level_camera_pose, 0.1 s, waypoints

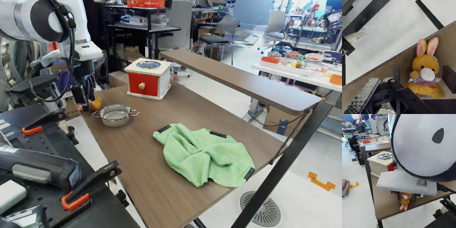R -267 333 577, 2 100 -2, -8 2 100, 64. Camera 355, 2 53 85, 100 -4 0
R433583394502600498492502600064

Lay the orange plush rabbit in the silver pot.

R432584395500600500493500600064
